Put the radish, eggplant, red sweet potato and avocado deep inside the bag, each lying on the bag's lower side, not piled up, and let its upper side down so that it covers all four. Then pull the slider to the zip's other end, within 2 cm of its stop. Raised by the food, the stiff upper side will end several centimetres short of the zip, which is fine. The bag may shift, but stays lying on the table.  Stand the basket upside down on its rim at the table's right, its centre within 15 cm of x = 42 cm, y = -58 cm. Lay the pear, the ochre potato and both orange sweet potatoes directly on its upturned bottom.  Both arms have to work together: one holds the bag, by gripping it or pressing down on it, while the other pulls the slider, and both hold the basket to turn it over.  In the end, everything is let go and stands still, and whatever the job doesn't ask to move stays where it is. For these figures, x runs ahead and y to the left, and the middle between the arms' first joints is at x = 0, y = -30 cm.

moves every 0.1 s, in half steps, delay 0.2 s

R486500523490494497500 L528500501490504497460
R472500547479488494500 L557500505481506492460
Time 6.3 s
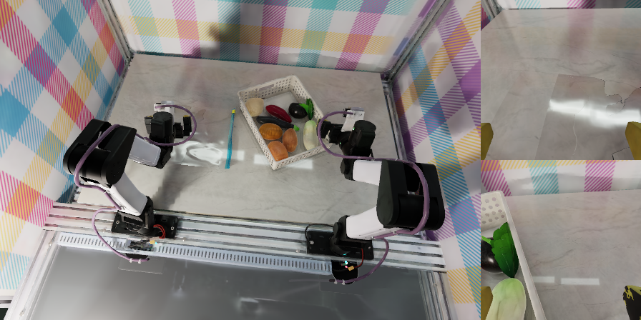C562 R589690391502537593600508495100 L441702401490542590599507507100

R445490576465476489500 L600486496469510489462
R426482588454468484500 L626460490462510486481
R412486569446464481500 L629452465455508488490
R406500541436462480500 L617464442447504491500
R404508505430460479500 L608498427439502496500
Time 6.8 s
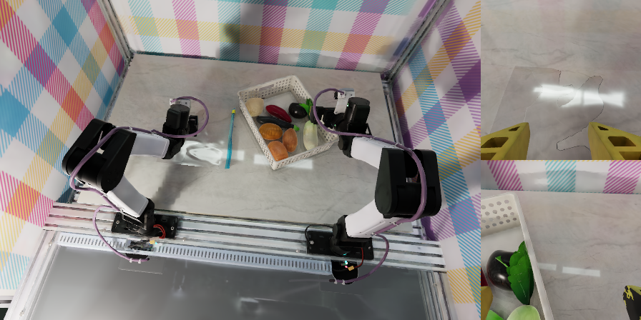C562 R579683407492550586600503507100 L462698401504557582600501495043

R404504481427458477500 L605518422436502498500
R407494453427456475500 L592534431440502502500
R409486430427454475500 L580548436444502501500
R425488413431458476500 L557544442452500503500
R440492403438462478500 L548530451462500500500
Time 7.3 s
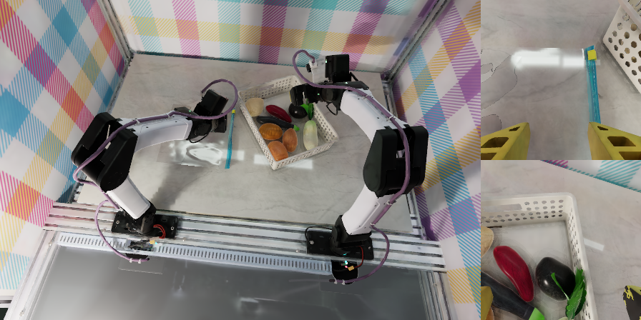C562 R559675412481576562594496533100 L486697391510579560599495489043

R461502405446468481500 L537516462472500499500
R472502414454474484500 L531508471480500498500
R481504429463480488500 L524506478484500500500
R486502443471484491500 L522502482488500499500
R490502457477488494500 L517500488490500499500
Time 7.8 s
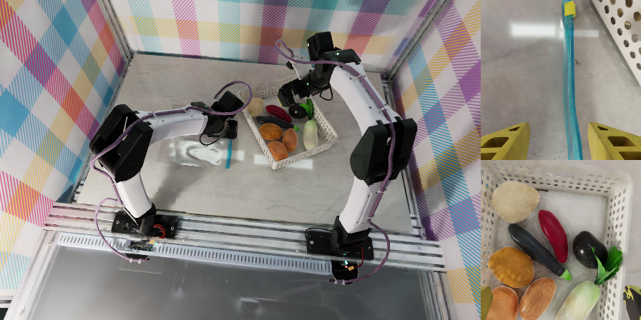C562 R550670402481591537586498550100 L492702385510588547599494490043

R491502465482490496500 L513498491494500499500
R492500475488492497500 L511496493
R490502481490492499500 L512496495
R490500485492494499500 L512496495
R493500489494494499500 L512496495
